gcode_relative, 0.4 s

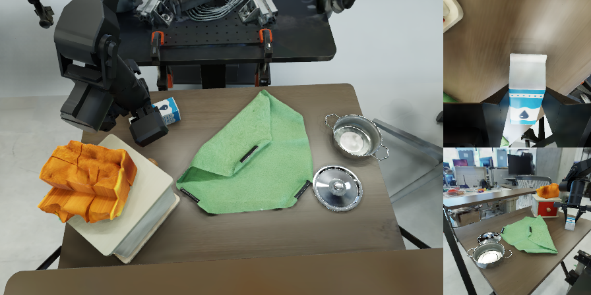R 431 -114 26, -10 20 -97, -89 -45 0, 33. Camera 776 36 563, -45 0 -89, 0 100 0

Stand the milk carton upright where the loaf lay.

G91 G1 X1.5 Y-0.4 Z4.9 A0.0 B0.0 C-0.1 S23.7
